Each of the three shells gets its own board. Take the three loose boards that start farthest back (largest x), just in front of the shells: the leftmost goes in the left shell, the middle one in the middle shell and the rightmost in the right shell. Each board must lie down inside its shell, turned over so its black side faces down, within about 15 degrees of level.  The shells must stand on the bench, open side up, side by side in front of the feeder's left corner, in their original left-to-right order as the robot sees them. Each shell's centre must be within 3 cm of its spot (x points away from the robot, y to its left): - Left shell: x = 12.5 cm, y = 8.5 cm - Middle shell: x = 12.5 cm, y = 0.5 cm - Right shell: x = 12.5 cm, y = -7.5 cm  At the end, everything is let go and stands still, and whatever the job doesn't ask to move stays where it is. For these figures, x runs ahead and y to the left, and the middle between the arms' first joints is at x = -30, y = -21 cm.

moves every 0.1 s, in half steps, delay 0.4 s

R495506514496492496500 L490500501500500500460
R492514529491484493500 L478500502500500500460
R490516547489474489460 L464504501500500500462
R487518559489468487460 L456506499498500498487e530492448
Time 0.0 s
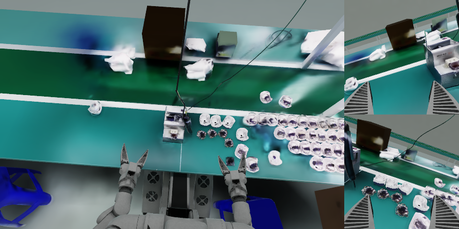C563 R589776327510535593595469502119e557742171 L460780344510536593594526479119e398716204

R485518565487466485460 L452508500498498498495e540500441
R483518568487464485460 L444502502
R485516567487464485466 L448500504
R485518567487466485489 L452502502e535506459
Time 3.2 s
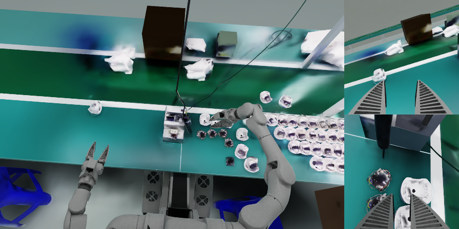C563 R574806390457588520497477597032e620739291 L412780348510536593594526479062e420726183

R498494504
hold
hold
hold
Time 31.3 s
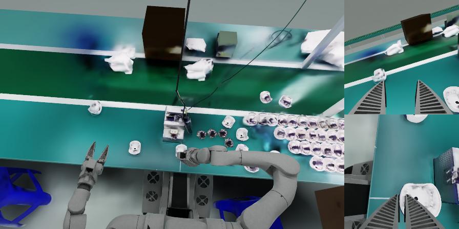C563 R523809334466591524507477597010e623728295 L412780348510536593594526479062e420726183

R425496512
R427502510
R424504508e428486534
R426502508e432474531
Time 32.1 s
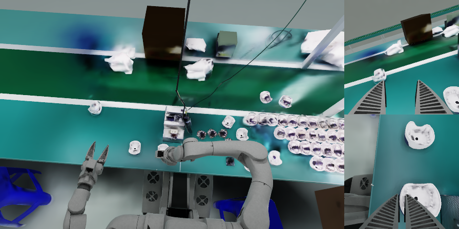C563 R495811336467591523507478597010e595731310 L412780348510536593594526479062e420726183

R437536513e443480510
R445530514
R469522508
R488520505
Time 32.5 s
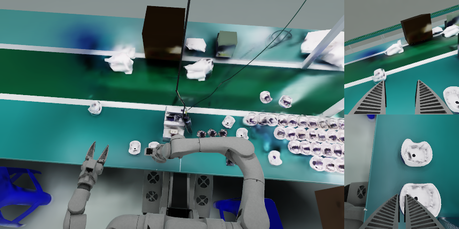C563 R481811339467591523507478597010e582729314 L412780348510536593594526479062e420726183

R498516502e498484506
R500510500e499476508
R500502504
R500502504
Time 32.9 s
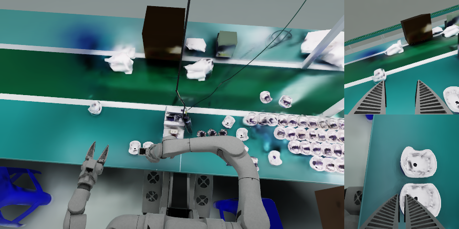C563 R473816341466591523507478597010e575726315 L412780348510536593594526479062e420726183

R500502502502500500517
R502504502502500500517
R502504502502500500515
R500504498
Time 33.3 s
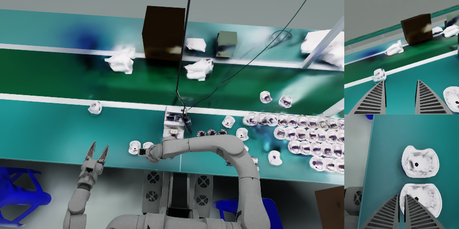C563 R472818341466591523506478597010e575724315 L412780348510536593594526479062e420726183

hold
hold
hold
R506484496
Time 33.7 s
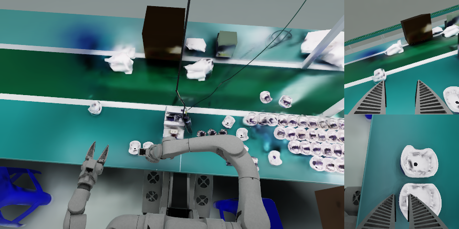C563 R472818341466591524506477597025e575724316 L412780348510536593594526479062e420726183

R513466493
R523438490
R531422490
R524450498e517454511
R512482505e507470508
R501492508
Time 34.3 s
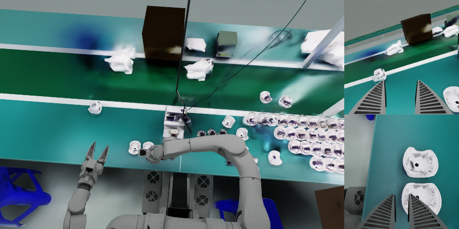C563 R473814339466591524506477597025e576722316 L412780348510536593594526479062e420726183

R498494502
hold
hold
hold
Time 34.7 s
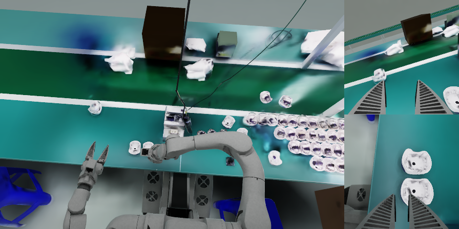C563 R477806338466591524506477597025e580717317 L412780348510536593594526479062e420726183

hold
R516498503500502500500
R535500505500504500500
R555500510500506498507
R569500511498508498507e558478496
R577500512500510498505e566474493
R575498516500510500500
R573500514500508500500
